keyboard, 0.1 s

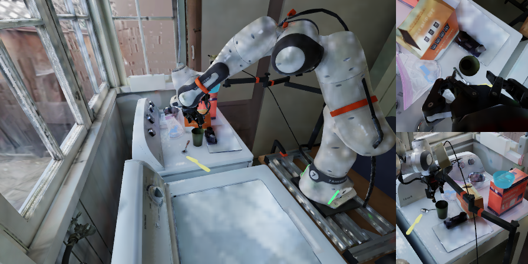R -15 523 853, 20 97 16, 68 -2 -73, 88. Camera 665, 0 55 83, 100 0 0

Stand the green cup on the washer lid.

> d1 f11 w1
